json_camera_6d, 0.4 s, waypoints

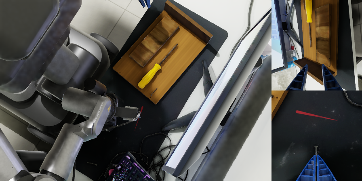R -76 85 1181, 21 17 96, -9 98 -15, 2. L 34 -296 1154, 42 75 52, -50 -29 82, 27. Camera 1209, 0 -19 -98
{"right": {"position": [-0.076, 0.085, 1.181], "rotation": [0.974, 0.052, -0.222, -0.087, 0.985, -0.151], "gripper": 0.002}, "left": {"position": [0.034, -0.296, 1.154], "rotation": [-0.760, 0.600, -0.250, -0.497, -0.288, 0.819], "gripper": 0.027}}

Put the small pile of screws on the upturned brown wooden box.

{"right": {"position": [-0.043, -0.008, 1.193], "rotation": [0.830, -0.492, -0.262, 0.484, 0.870, -0.097], "gripper": 0.000}, "left": {"position": [0.034, -0.296, 1.154], "rotation": [-0.761, 0.599, -0.250, -0.496, -0.288, 0.819], "gripper": 0.028}}
